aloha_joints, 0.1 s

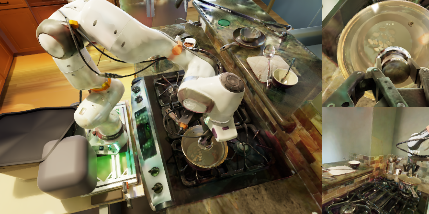R joints -39 -16 8 -137 3 121 11, 390 -224 402, -1 0 -100, 69 72 -1, 44. Camera 144 -530 1105, 12 58 -80, 98 -20 0
[-0.676, -0.282, 0.146, -2.391, 0.047, 2.109, 0.195, 0.50]

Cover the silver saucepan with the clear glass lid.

[-0.673, -0.279, 0.150, -2.404, 0.045, 2.127, 0.199, 0.04]
